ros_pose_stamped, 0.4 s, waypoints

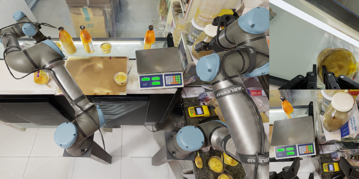R 371 -376 424, 50 -2 -87, -1 -100 2, 88. L 756 704 46, 9 -17 -98, 44 -88 19, 15. Camera -170 -32 956, 51 1 -86, 2 -100 1
right_pose: {position: {x: 0.3709, y: -0.3760, z: 0.4242}, orientation: {x: 0.966, y: -0.003, z: 0.258, w: 0.009}}
right_gripper: {position: 0.0876}
left_pose: {position: {x: 0.7559, y: 0.7037, z: 0.0456}, orientation: {x: 0.968, y: 0.231, z: 0.023, w: 0.094}}
left_gripper: {position: 0.0155}

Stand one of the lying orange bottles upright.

left_pose: {position: {x: 0.7517, y: 0.7059, z: 0.0591}, orientation: {x: 0.969, y: 0.227, z: 0.023, w: 0.094}}
left_gripper: {position: 0.0264}
